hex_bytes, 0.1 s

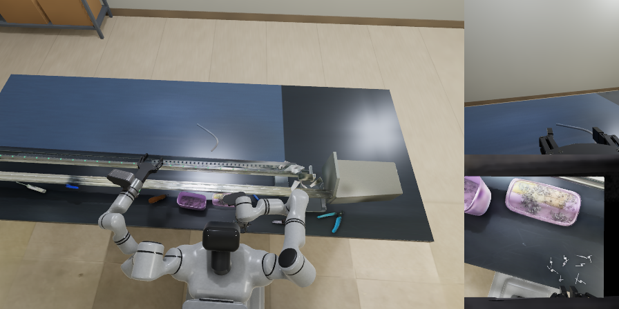R 49 1282 289, 0 100 0, 98 0 22, 9. L -345 1056 540, 28 27 92, 96 -2 -29, 66. Camera 1325, 0 88 47, 100 0 0

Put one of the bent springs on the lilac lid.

8087F28097FE801807DEF800800800800800800000
